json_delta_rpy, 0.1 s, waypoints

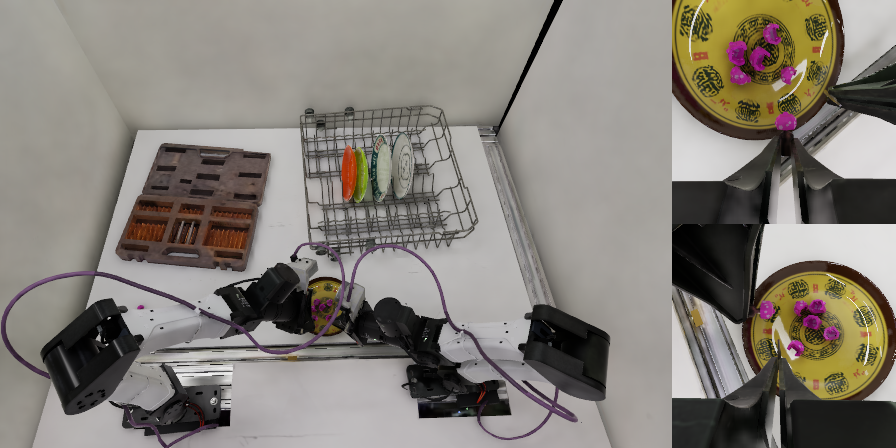R 141 -58 58, 45 79 -42, 87 -50 0, 2. L 142 4 58, 21 -60 -77, -49 -75 45, 10. Camera -166 -9 984, 52 -7 -85, -10 -99 2

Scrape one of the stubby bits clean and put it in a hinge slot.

{"right": {"position": {"x": 3.6, "y": 8.8, "z": 2.9}, "rotation": {"roll": 1.7, "pitch": -0.8, "yaw": 0.5}, "grip": 0.00}, "left": {"position": {"x": 11.3, "y": -20.2, "z": 5.9}, "rotation": {"roll": -3.2, "pitch": -3.2, "yaw": 1.1}, "grip": 0.00}}
